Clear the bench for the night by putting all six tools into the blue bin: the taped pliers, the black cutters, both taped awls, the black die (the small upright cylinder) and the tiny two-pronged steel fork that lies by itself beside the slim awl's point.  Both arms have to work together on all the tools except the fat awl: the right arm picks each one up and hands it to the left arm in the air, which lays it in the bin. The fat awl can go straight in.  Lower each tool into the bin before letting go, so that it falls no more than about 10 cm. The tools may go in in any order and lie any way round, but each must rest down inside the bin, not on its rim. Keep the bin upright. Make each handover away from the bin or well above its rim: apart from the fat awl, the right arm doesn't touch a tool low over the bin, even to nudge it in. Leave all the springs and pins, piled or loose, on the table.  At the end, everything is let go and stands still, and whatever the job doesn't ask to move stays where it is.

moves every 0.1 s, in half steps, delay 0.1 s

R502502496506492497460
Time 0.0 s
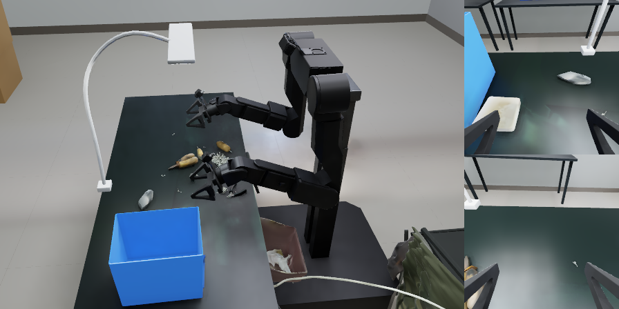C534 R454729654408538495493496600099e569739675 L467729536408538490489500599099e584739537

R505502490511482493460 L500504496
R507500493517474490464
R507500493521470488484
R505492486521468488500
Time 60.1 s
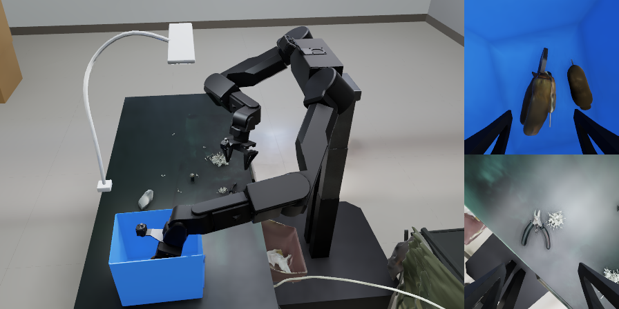C534 R507736577487597478423504564083e485687652 L451742467465594503506499600070e544681476

R518538480512506497500e502492442 L505442507499502506500
R512538485510504499500e503494454 L503416508501504512500
R507528487508498503500 L503412508501508514500
R496520483504502502500 L507422513501508510500
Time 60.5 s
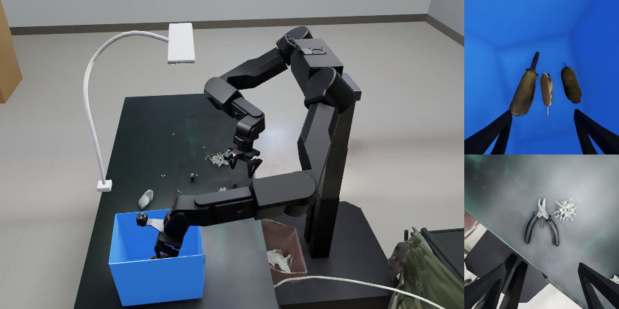C534 R511743576489598486426501567083e485687644 L452732468461592504508499600070e548678473

R501516486 L505450511499504506500e521496492
R505520486 L503446508499504508500e519496492
R511524489 L505442513501504508500
R511528491 L507434513501506510500
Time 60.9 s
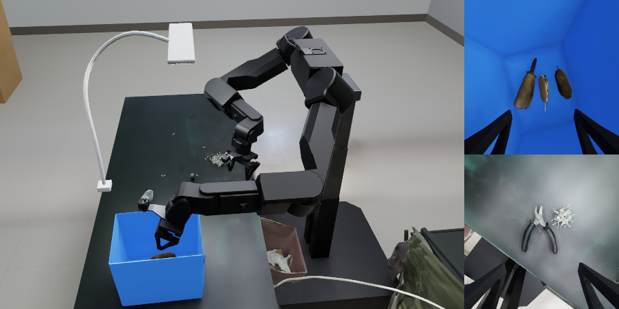C534 R509746574488598487427500568083e486688643 L452721470458590505511499599070e551676471

R509522493 L506442505499504510500
R507520493 L504450502499504508500
R505518492 L501458506501504506500
R507520495e503504490 L502460504
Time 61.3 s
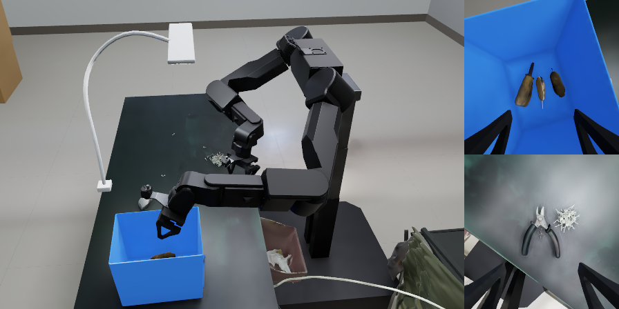C534 R509749574488598487426500568083e487690643 L454713471454589507513499599070e554674470

R507516495 L500460502
R506512497 L498464502499502506500
R501508492 L498466500499502506500e509476493
R501508492 L500468500499502506500e509474491
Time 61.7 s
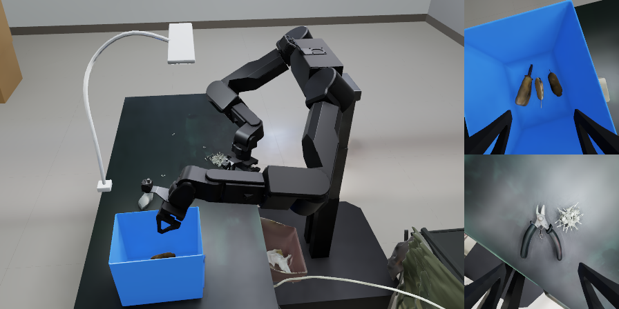C534 R509751574489599488427500568083e487690643 L454709472453588508514499599070e555673469

R505510492 L502470496
R505510492 L502476502
R507510493 L501484506
R507508493 L500486502
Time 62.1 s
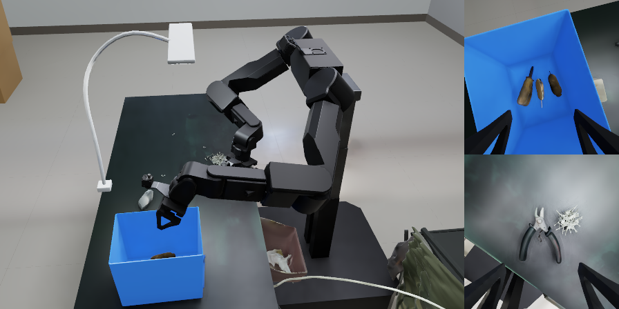C534 R508752574488599488427500568083e487691643 L454705472452587507515500599070e555670468

R509506493 L502490500
R509506493 L500490498
R509506493 L500490498
R509504493 L500490498
R507500495 L502492498
